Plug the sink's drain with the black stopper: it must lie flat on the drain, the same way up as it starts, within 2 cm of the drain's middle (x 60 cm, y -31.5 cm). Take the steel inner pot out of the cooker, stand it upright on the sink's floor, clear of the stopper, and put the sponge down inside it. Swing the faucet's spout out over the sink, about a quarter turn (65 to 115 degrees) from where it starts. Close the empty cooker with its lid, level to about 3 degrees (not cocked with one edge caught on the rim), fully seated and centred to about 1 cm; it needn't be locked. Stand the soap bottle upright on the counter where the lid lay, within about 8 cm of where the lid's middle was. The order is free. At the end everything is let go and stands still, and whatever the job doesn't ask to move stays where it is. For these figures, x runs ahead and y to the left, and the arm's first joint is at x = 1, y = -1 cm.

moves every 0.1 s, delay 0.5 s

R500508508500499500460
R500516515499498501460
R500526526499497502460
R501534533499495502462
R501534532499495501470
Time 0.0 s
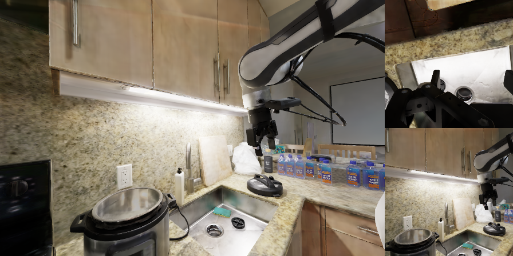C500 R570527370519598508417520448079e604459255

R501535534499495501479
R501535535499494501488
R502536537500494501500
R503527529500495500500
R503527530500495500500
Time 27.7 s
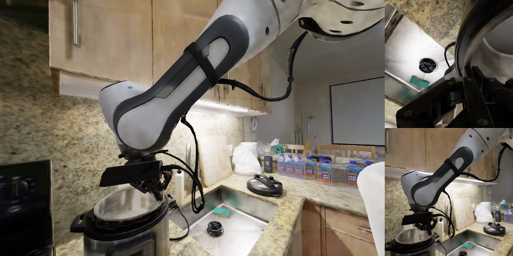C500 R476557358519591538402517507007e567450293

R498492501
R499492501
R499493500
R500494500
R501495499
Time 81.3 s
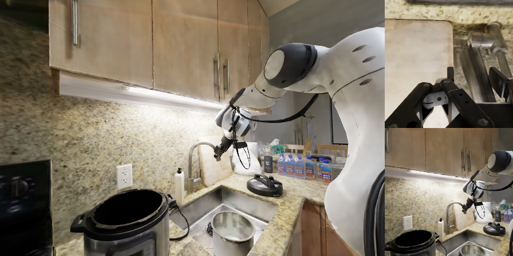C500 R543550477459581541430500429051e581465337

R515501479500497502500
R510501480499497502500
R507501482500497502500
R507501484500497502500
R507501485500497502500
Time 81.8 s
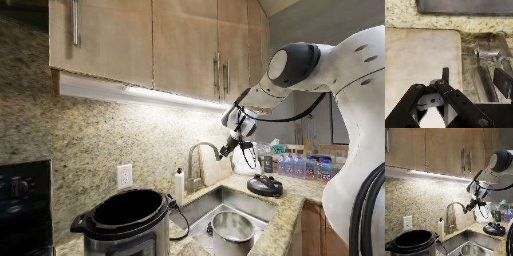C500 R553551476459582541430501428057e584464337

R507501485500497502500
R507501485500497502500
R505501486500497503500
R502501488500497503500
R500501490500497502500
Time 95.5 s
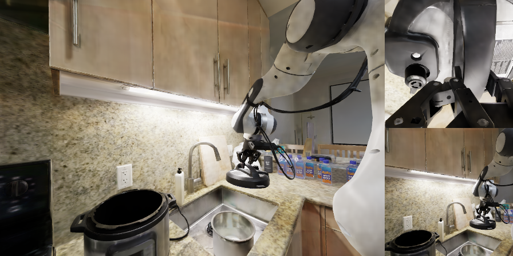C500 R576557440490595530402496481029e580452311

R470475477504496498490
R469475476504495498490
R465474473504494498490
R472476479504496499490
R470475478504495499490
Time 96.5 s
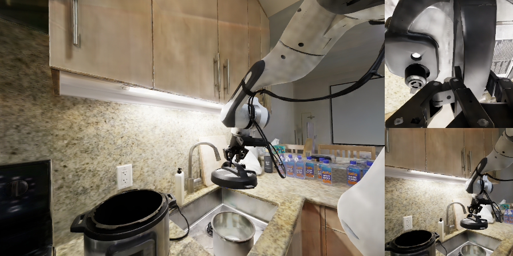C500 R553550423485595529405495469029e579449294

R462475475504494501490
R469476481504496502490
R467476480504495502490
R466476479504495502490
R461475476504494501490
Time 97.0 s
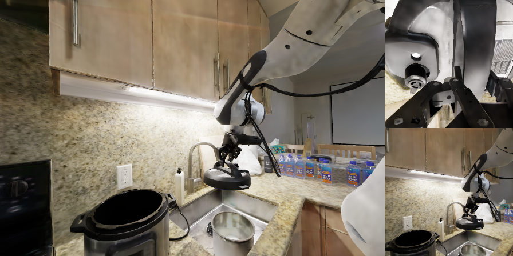C500 R541548415484595527408495461029e579449288

R469477481504495501490
R467477480504495501490
R466477479504495502490
R462476477504495502490
R469477481504496502490
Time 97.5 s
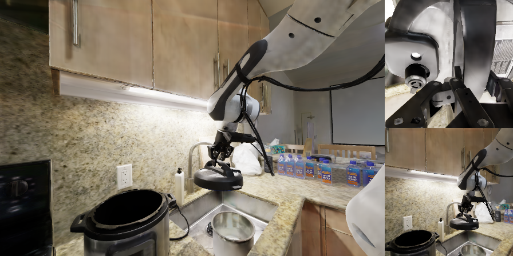C500 R530545406480595525412494454029e579449283

R468477480504496502490
R467476480504495502490
R462476477504495502490
R469477482504496502490
R466476482504496502490
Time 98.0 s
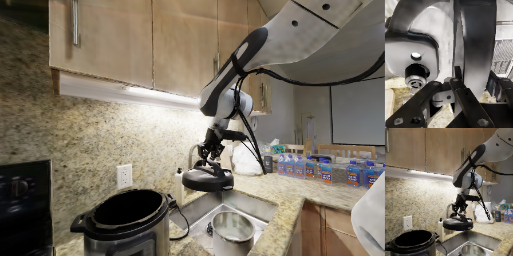C500 R517542398477595523416492446029e580449279

R464475482504495502490
R459474479504495503490
R466474485504496503490
R464475484504497503490
R462475484503497502490
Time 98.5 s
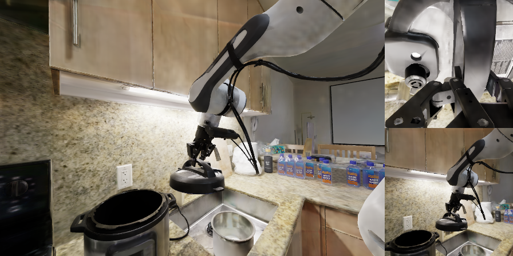C500 R506540389475595520420491440029e580449276

R457476481503497502490
R463477486503498503490
R460479486503499503490
R458482486503499503490
R453483484503499502490
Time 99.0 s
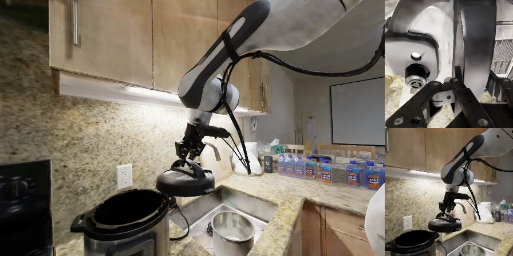C500 R495537381472594519425491434029e581450275

R460484490503500502490
R458486490503500502490
R456487491503501502490
R459487493504501502490
R457488493504501502490
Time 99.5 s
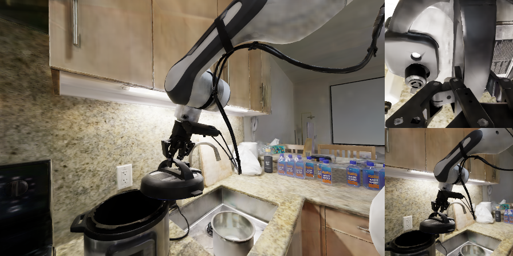C500 R484535373471594518428491431029e580450274

R459488495505501502490
R465488500505501503490
R467488502506501503490
R470488503506501503490
R471488504506501503490
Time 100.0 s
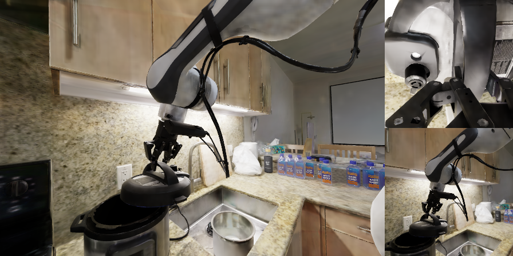C500 R472536364471594516428489431029e577450276

R473488504506501503490
R475487505506501503490
R476487506506501503490
R476487506506501504490
R476487506506501504490
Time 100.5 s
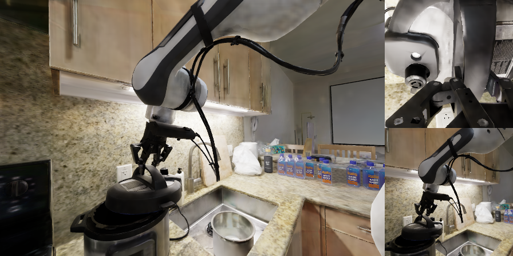C500 R465537360472595515428489431029e574449278

R476487506506501504490
R479486507506501503490
R481485508506501503490
R483485509505500504490
R484485509505500504490
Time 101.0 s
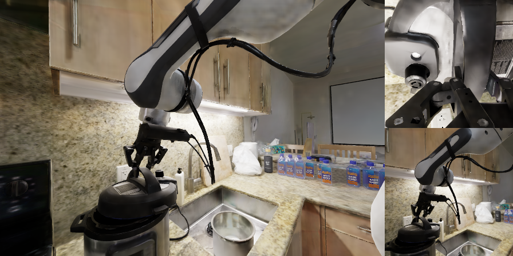C500 R461539358472595515428490431029e573449280

R485485509505500504490
R485485509505500504490
R487486508505500503490
R491491506503501502490
R496495504
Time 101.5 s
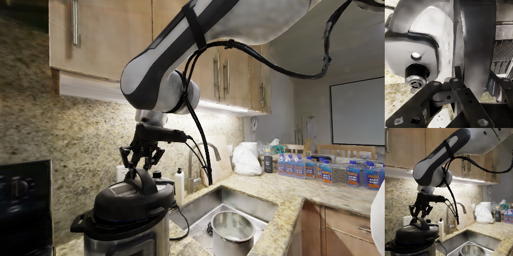C500 R459539357472595516428490432029e572449280

R500499503
R501501502
R502501501
hold
hold
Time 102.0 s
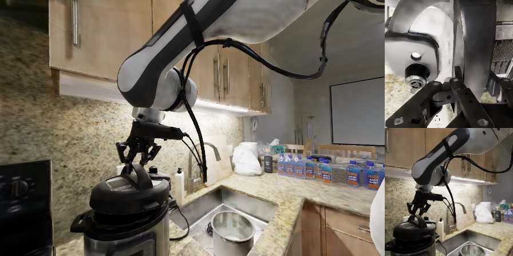C500 R455535358469593519428490431029e572449281

hold
R501504499
R501508499
R501512499
R502516499
R503518499
R504518499
R504513499
R505509499
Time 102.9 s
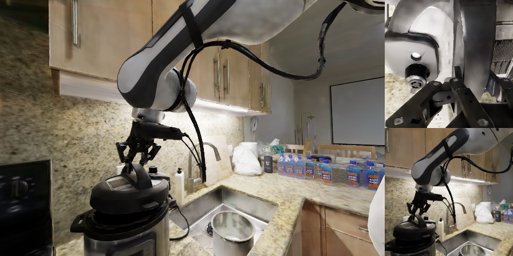C500 R455536359469593520428490431029e571449281

R502505497
R500503495
R498503492
R497503491
R497506492501500498490
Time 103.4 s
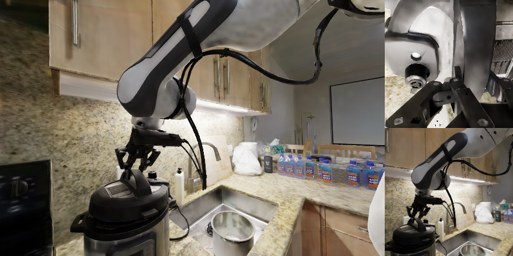C500 R454540359469593519428490431029e570449283

R497508491502499497490
R496510491503499496490
R496511491503500495490
R497512492502500496490
R498512494501500497490
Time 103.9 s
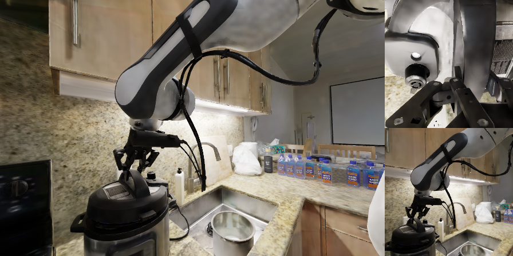C500 R453541358469593520428491432029e570449283

R500512497
R501512499
R501510499
R502507499
R502506498
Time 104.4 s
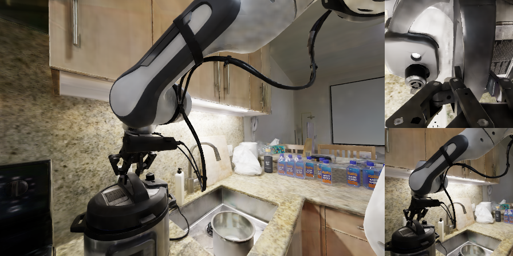C500 R453543357473593525428498431029e568450284

R503506498
R503506498
R503506498
R503506498
R503506498
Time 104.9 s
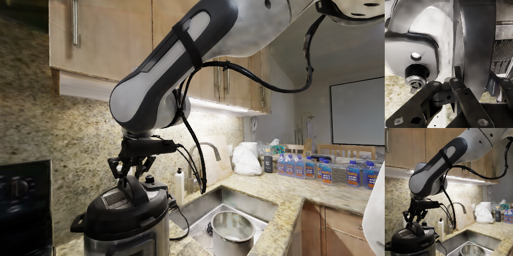C500 R452545357474593525428498431029e567450285

R503505498
R503505498500500499531
R503505498500500499531
R503505498499500499531
R503505499499500499523
R503504500500500499515
R503503500500500499507
R502502500
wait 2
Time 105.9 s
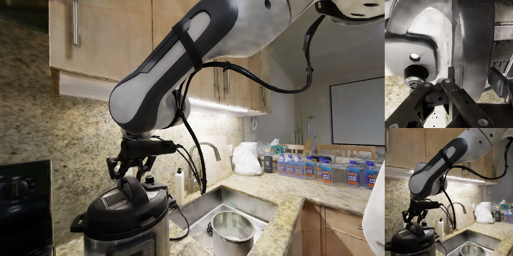C500 R452546357474593525428498431049e567450285

hold
hold
hold
hold
R501489499
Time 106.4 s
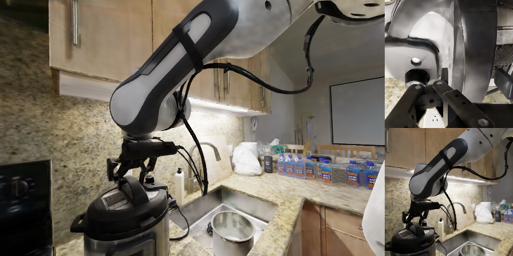C500 R453547356475593525428499431060e568450285

R503478498
R510470502500499500520
R518464506499498500520
R528472514498496499518
R533482519498495499509
R534491520498494499500
R535499521497493499500
R536502520497492500500
R536502521497492500500
R527500513498493500500
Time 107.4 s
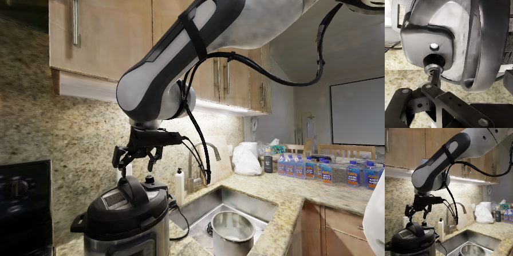C500 R458539362474593527428500431079e570450281

R526500513498493501500
R527500514498493501500
R531500519498493501500
R525500514498494501500
R526500516498493502500
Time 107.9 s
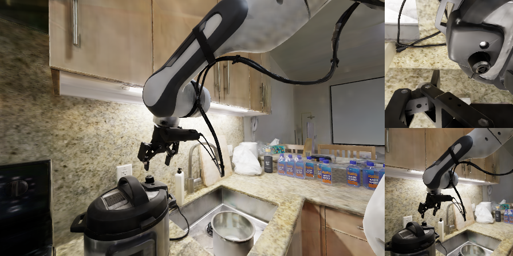C500 R471538375474593526431501428080e573449281

R527500517498492502500
R530501522498492502500
R524501516498493501500
R524502517498493501500
R524503519498493501500
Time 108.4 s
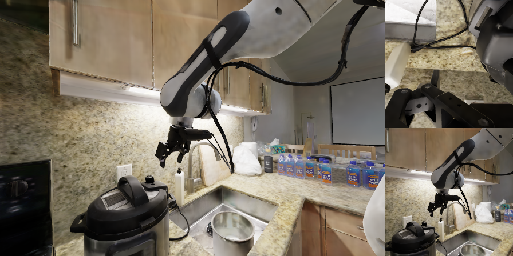C500 R481539384473593525434501425080e575449282

R528505523497492501500
R522505519497493502500
R522505521497493502500
R521503523497492502500
R524502528497492502500
